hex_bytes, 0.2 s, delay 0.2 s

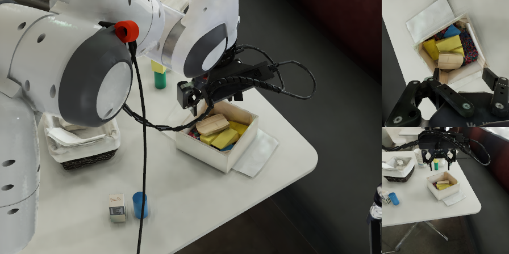R 46 1040 899, 1 100 8, -89 5 -46, 80. Camera 1163, 0 78 63, 100 0 0

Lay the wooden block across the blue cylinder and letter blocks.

7D77DF81F809816825179
